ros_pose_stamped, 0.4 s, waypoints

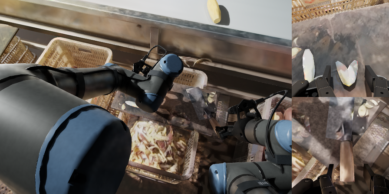R 469 -210 355, 34 26 -91, 62 -79 1, 48. L 550 160 302, 9 41 -91, 98 -20 0, 56. Camera 152 -1 1053, 44 15 -88, 30 -95 -1
right_pose: {position: {x: 0.4688, y: -0.2102, z: 0.3549}, orientation: {x: -0.923, y: -0.318, z: -0.206, w: 0.068}}
right_gripper: {position: 0.0483}
left_pose: {position: {x: 0.5502, y: 0.1598, z: 0.3023}, orientation: {x: -0.756, y: -0.618, z: -0.168, w: 0.134}}
left_gripper: {position: 0.0557}

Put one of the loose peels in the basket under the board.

right_pose: {position: {x: 0.4696, y: -0.2109, z: 0.3552}, orientation: {x: -0.923, y: -0.319, z: -0.205, w: 0.068}}
left_pose: {position: {x: 0.5500, y: 0.1613, z: 0.2993}, orientation: {x: -0.757, y: -0.617, z: -0.167, w: 0.135}}
left_gripper: {position: 0.0163}
